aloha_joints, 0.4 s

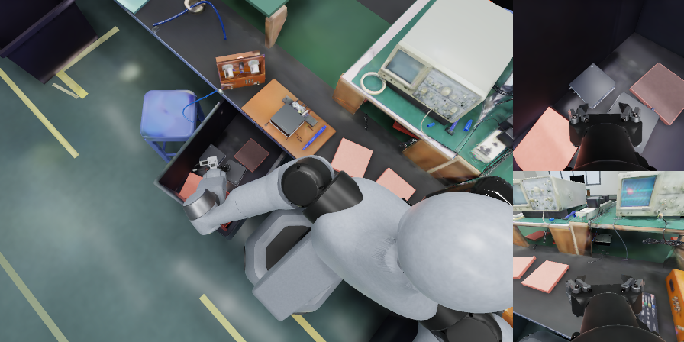R joints -116 72 70 135 24 -32 -38, 303 -322 137, 78 24 -57, 29 -96 -1, 90. L joints 107 -64 -44 -61 -67 4 -2, -28 622 -288, 29 37 -88, 80 -60 1, 78. Camera -192 189 1114, 19 19 -96, 69 -72 0
[1.876, -1.110, -0.764, -1.058, -1.172, 0.063, -0.041, 0.87, -2.021, 1.251, 1.220, 2.348, 0.411, -0.551, -0.670, 1.00]

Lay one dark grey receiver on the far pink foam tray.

[1.859, -1.083, -0.764, -0.935, -1.169, 0.039, 0.054, 0.99, -2.021, 1.251, 1.220, 2.348, 0.411, -0.551, -0.670, 1.00]
